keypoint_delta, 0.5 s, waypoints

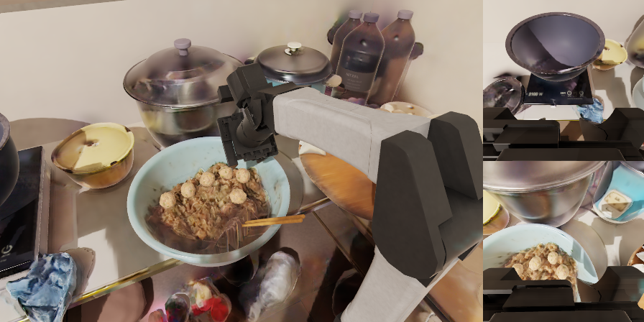R 10 449 490, -21 78 59, 94 0 33, 58. L -494 381 183, -30 69 66, 91 1 41, 73. Camera 596, 0 67 74, 100 0 0

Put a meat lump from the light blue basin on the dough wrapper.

R491538518500499500499499500 L500500500504500502496500498
